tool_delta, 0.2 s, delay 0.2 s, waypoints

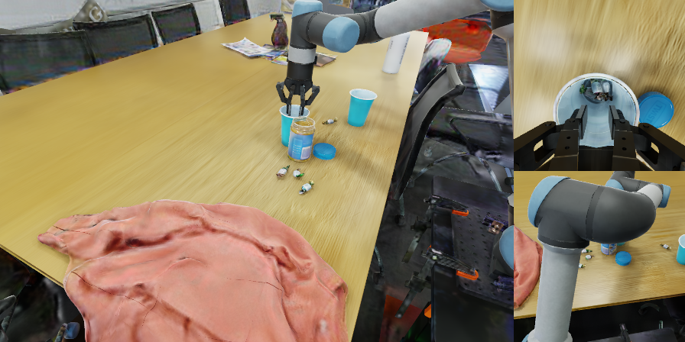R 138 413 881, 0 100 -1, 98 -1 -19, 26. Camera 536, 2 60 80, 100 -4 0

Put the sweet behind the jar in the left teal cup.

R409523451501501511502
